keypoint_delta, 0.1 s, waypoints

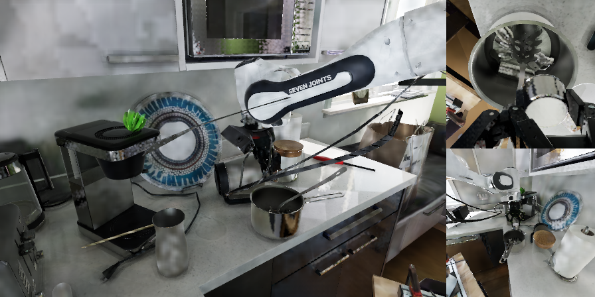R 140 369 725, 23 97 9, -36 1 93, 49. Camera 559, 0 37 93, 100 1 0

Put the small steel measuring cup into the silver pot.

R496503493486500526526500455
